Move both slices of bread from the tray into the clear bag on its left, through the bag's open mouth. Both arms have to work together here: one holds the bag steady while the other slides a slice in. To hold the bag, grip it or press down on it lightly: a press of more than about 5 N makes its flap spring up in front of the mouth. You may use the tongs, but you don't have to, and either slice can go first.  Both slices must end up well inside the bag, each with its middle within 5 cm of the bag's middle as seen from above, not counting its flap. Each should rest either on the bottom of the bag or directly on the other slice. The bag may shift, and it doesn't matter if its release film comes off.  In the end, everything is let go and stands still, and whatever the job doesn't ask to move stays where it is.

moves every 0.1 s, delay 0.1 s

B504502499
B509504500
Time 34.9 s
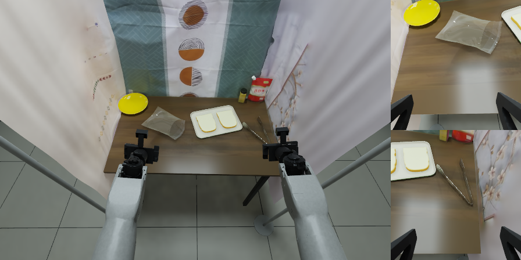C554 R591682362510561579599484499089e580652211 L446684360494561579599514497089e452652209 E500553

B514505500
B517507500
B518507499
B519507500
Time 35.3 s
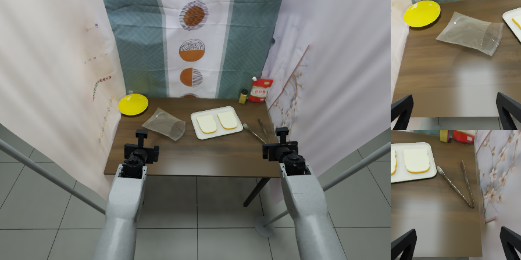C554 R588682365510561579599484499089e578652214 L444684363494561579599514497089e451652212 E500553

B519507500
B519507500
B519508500
B519508500
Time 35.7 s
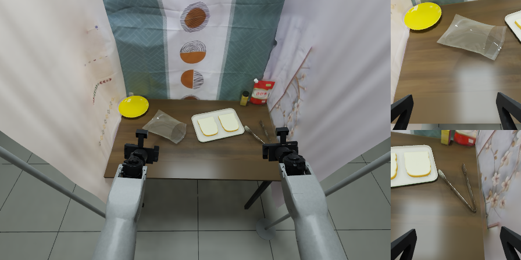C554 R592679364509561579599484501089e583649212 L447681360492561579599514499089e456649208 E500553

B519508500
B519508500
B518508500
B518507500
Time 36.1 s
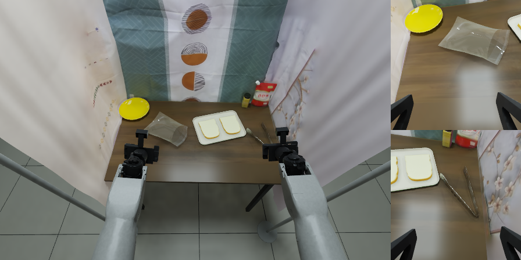C555 R588684363511561579599484499089e576654212 L443686362494561579599514497089e449654210 E500553

B518507500
B519507500
B519507500
B519508500
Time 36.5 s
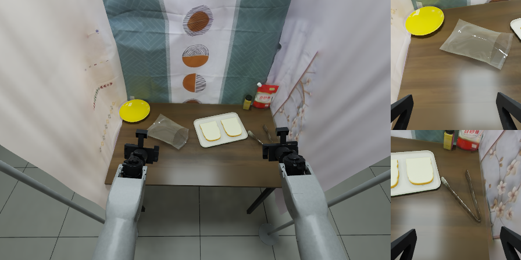C554 R588683362511561579599484498089e575653211 L443685362494561579599514496089e448653210 E500553

B519508500
B519508500
B519508500
B518507500
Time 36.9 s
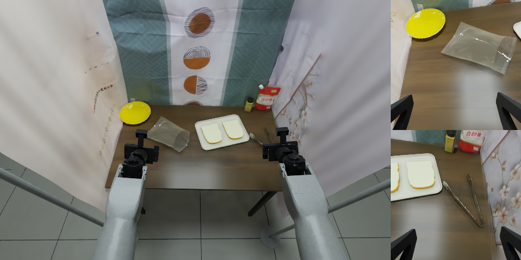C554 R589681361510561579599484500089e579651209 L444683358493561579599514498089e451651207 E500553

B518507500
B518507500
B519508500
B519508500
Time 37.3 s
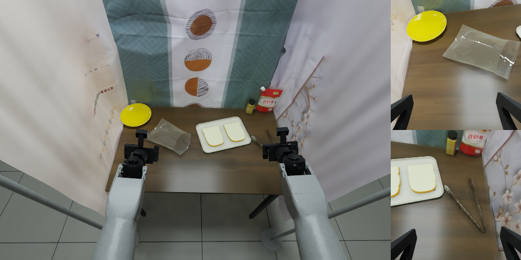C554 R593685368510561579599484499089e583655217 L449687366493561579599514497089e456655215 E500553

B519508500
B519508500
B519507500
B519507500
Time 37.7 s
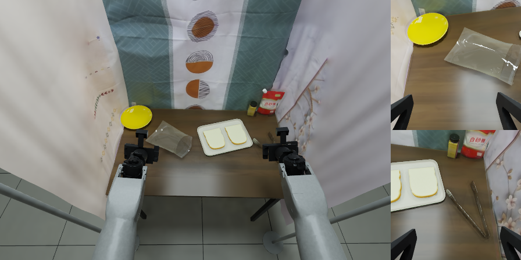C554 R590682366510561579599484499089e580652214 L446684363493561579599514497089e453652212 E500553

B519507500
B518508500
B518508500
B518508500
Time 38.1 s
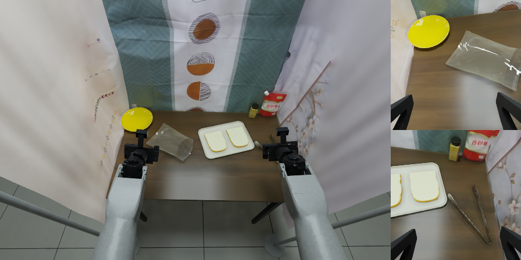C554 R588682364511561579599484499089e577652213 L444684362494561579599514497089e450652211 E500553

B519508500
B519507500
B519507500
B519507500
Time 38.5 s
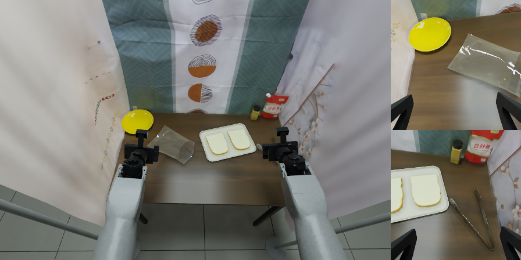C554 R589681363510561579599484499089e578651212 L444683361494561579599514497089e451651210 E500553

B519508500
B518508500
B518508500
B518508500
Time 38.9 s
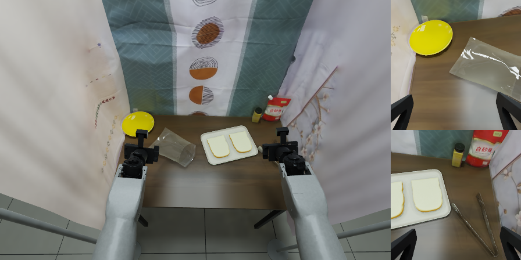C554 R589681364510561579599484500089e579651213 L445683362493561579599514498089e452651210 E500553

B519507500
B519507500
B519507500
B519507500
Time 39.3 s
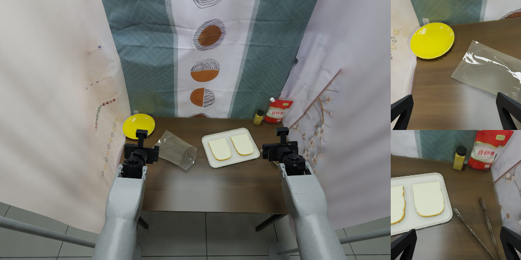C554 R589681365510561579599484499089e579651214 L445683363493561579599514497089e452651212 E500553

B519508500
B519508500
B519508500
B519508500
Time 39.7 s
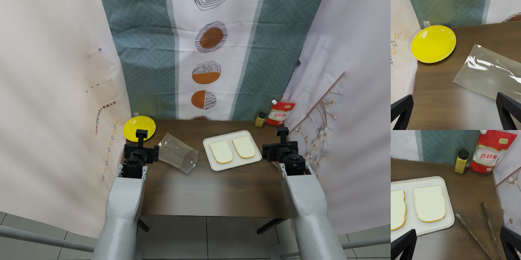C553 R587680368511561579599484499089e576650216 L443682366494561579599514497089e449650215 E500553

B518507500
B518507500
B518507500
B519508500
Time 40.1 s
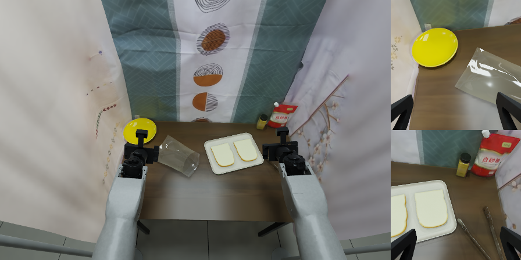C555 R588684361511561579599484498089e576654210 L443686360494561579599514496089e448654209 E500553

B519508500
B519508500
B519508500
B519507500
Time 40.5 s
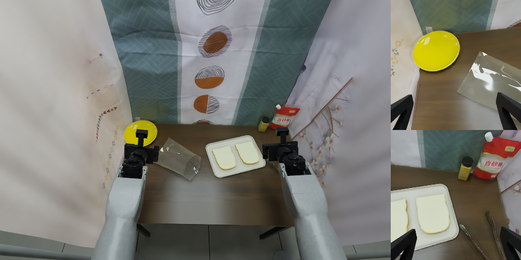C553 R591681363511561579599484498089e579651211 L446683362494561579599514496089e452651210 E500553

B519507500
B518507500
B518508500
B518508500
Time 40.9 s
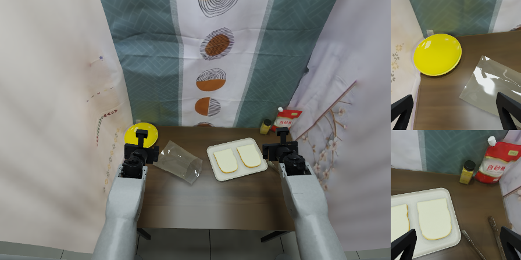C553 R589680367510561579599484499089e579650215 L445682364493561579599514497089e452651213 E500553

B519508500
B519507500
B519507500
B519507499
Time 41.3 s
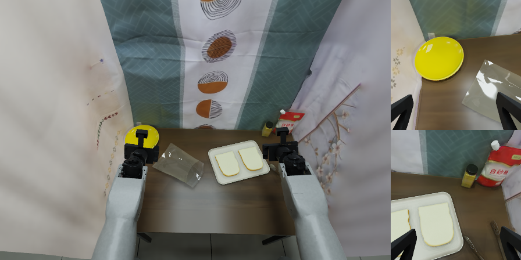C554 R589686365511561579599484499089e578656214 L445688363494561579599514497089e451656212 E500553

B519508500
B519508500
B519508500
B518508500
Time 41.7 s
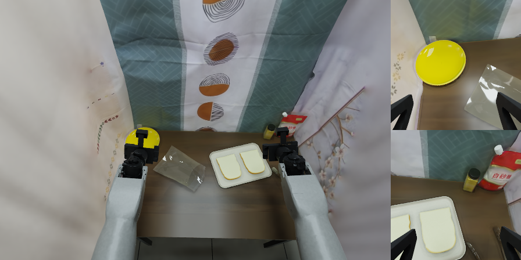C554 R590683365510561579599484499089e580653213 L446685362493561579599514497089e452653211 E500553

B514506500
B509504500
B505502500
hold
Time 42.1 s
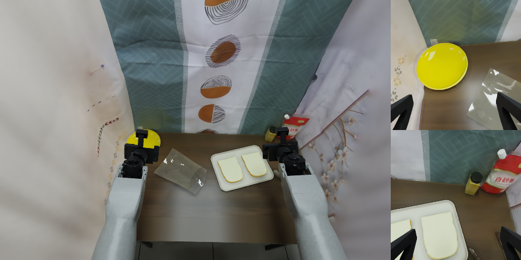C553 R590681366511561579599484499089e579651215 L446683364494561579599514497089e452651213 E500553

hold
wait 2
R506507495499499501500 L507504500499502499494
R511514490499498501500 L513508500498504498494
R519522484498497501500 L520513499497506497482
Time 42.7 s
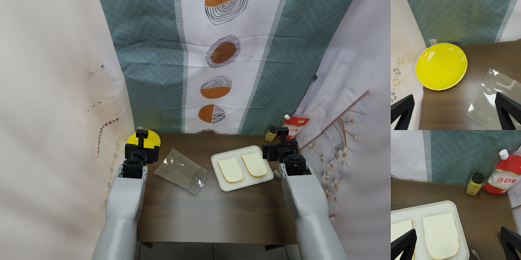C554 R587682365508560579599486501089e578651213 L444685363496562578599513495084e448652212 E500553

R524530479496497501500 L522515499496507497486
R523529479496497501500 L520513501497507497494
R522526481497497501500 L520513501497507497486
R521526481498496502500 L521514501496507497486
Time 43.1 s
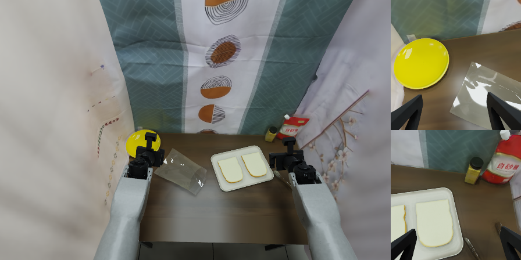C554 R595693358503564577599488506089e585650208 L453691362507566575598508484063e447651213 E500553

R523528480497497501500 L522515500496508497493
R525529478497497501500 L522514501497508496486
R522528479497496502500 L521514501497507497486
R522528479497496501500 L521514501497507497493
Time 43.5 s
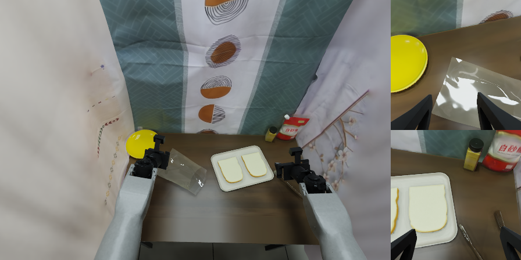C554 R603703350496566575599492512089e591649204 L463698362518570570596502473040e445651216 E500553

R524527480497497501500 L524513501497507496486
R523527480497497502500 L522513501496507496486
R523527479497497502500 L521513502496507497492
R523527479497497501500 L522513502497508497486
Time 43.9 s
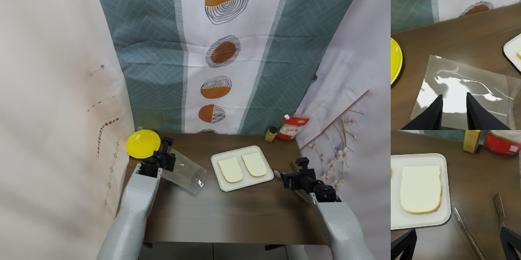C554 R611713343491568572598495517089e598647201 L473704361529572563593495463025e445651220 E500553

R524527479497497501500 L522513502497508497486
R523527480497496502500 L521514501497507497493
R524528482497496502500 L519515502497506497489
R525528483497497501500 L518516502497506496489
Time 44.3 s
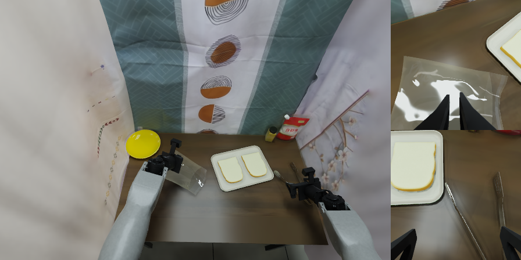C554 R619724336485571569597499523089e603645200 L482710361538573556588489454001e445650225 E500553

R522525486497497501500 L516515502497506497500
R511512494 L508508502499503499500
R508509505 L503507503
R505510511 L502510501
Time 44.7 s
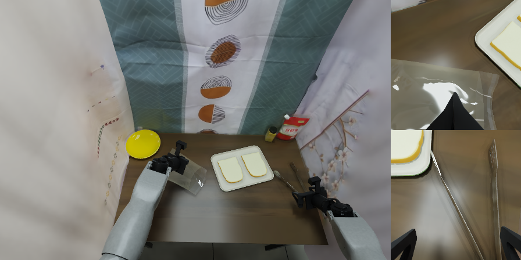C554 R627732331483573567597500525089e607644203 L487714362543573552585486450000e445650229 E500553

R505513510 L501513500
R505511508 L502510501
R502506505 L502505502
R501504505 L502503502
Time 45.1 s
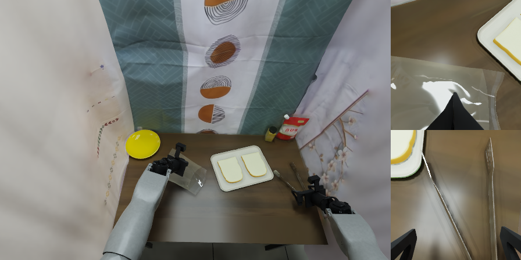C553 R633736334483573567597501524089e610644208 L490718362543574552585485450000e449649230 E500553

R500505505 L501503502
R501505507 L501504501
R501505507 L501504501
R500504506 L502503501
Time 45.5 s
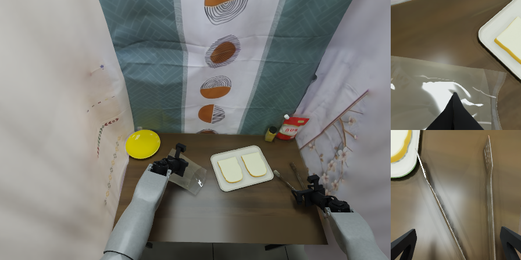C553 R634738336483572567597500524089e610644211 L490720362543574552585485450000e449649231 E500553

R500504505 L502503501
R499503504 L502502501
R499502503 L501502501
R498501502
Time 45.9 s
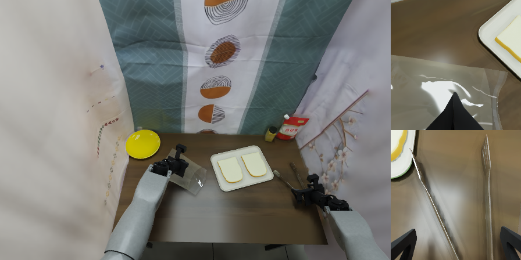C553 R634739337483572567597500524089e610644213 L490721362543574552585485450000e450649231 E500553

R498500501 L501499502
R497500501 L501499502
R497500501
R497501501
R498500501
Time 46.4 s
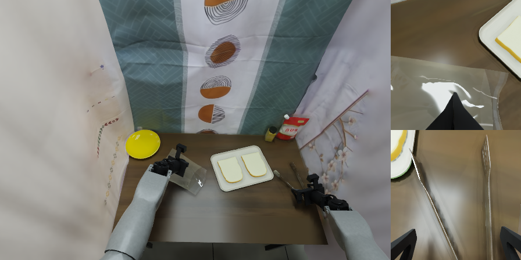C553 R634739337483573567597500524089e610644214 L490721362543573552585485450000e450649231 E500553

hold
hold
hold
R500506505 L499504500500504500500
R500511509 L499509501500508499500
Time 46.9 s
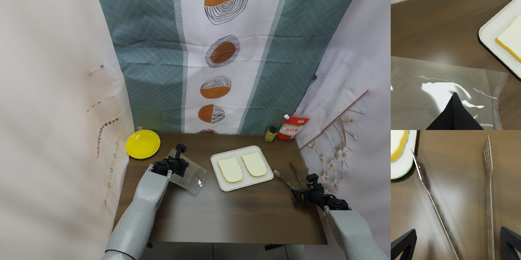C553 R634740338483572567597500525089e609644216 L491721362545573552584485448000e449649232 E500553

R500514513 L496511502500509500500
R500512513 L489510504500507501500
R501509511500499500500 L491507503500506501500
R501507508 L495507502500503500500
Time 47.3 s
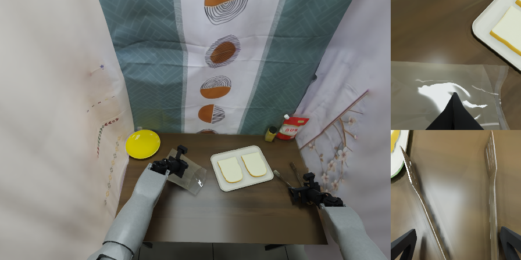C553 R633745342482572567597500526089e608644223 L490725363550573546578485439000e447648236 E500553

R501506507 L498508501
R501504505 L499507499
R499503503 L501504499
R499503501 L501502500
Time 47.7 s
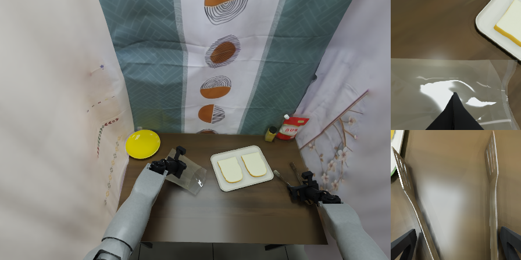C553 R634747344482572567597500526089e607644227 L489728363550573546577485439000e446647238 E500553

R500502500500500500477
R500501500500500500477
R500500500500500500488
hold
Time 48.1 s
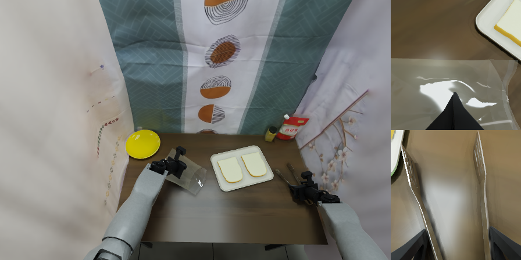C553 R633747344482572567597500526065e607644228 L489728363550573546577485439000e446647238 E500553

hold
hold
R500500500500504500500
R500501499500507500500
R497501498500510500500
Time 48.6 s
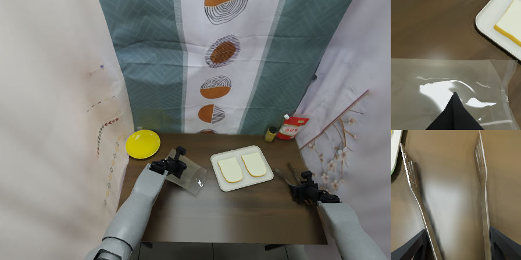C553 R634747346485572568598499522066e606644227 L489728363551573546577485438000e446647238 E500553

R495502496500511501500
R496504494499509501500
R497503495499506501500
R500500498500504500500
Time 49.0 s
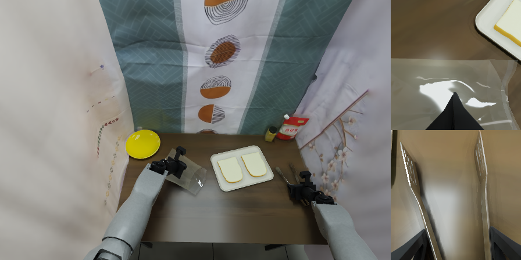C553 R632747345493572569599500511066e602646225 L489728363551573546577485438000e446647238 E500553

R501500498
R502501497500502500524
R503501497500501500524
R503501498500501501514
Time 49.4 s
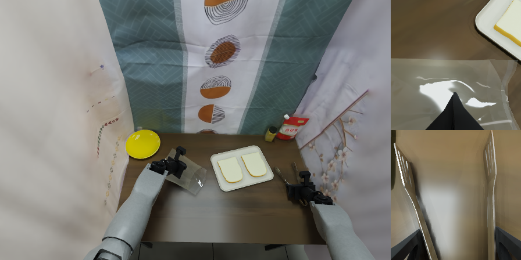C553 R632747345494572569600500509088e601646224 L489728363551573546577485438000e446647238 E500553

R502501498
hold
hold
hold
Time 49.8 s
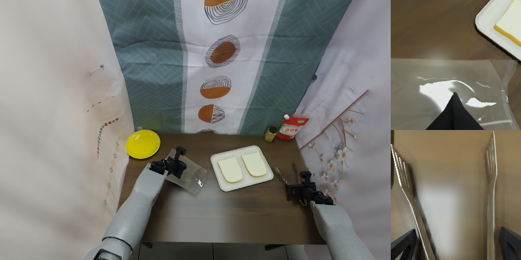C553 R632747345494572569600500508089e602646224 L489728363551573546577485438000e446647238 E500553

R500501499500497500500
R501500500500493500500
R504499501500490499500
R508498502500489498500
R508495506500491498500
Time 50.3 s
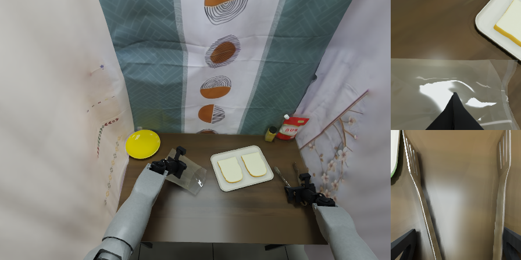C553 R632748343485572567598501520089e604645225 L489728363551573546577485438000e446647238 E500553

R506496506500493499500
R502497505501495500500
R502498503
R500499502
